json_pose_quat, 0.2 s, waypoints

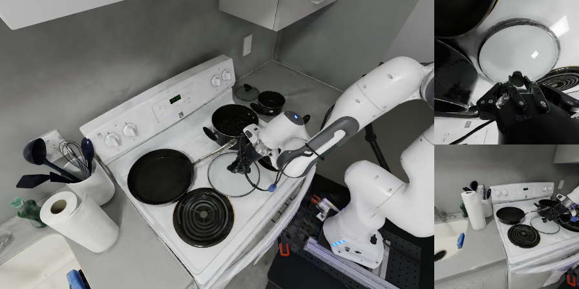R 484 52 53, 43 25 -87, -51 86 0, 38. Camera 258 527 832, 35 -53 -77, -83 -56 0
{"arm": {"position": [0.484, 0.052, 0.053], "rotation": [0.250, -0.258, 0.931, 0.067], "gripper": 0.038}}

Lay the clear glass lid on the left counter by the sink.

{"arm": {"position": [0.478, 0.056, 0.061], "rotation": [0.253, -0.240, 0.935, 0.065], "gripper": 0.000}}
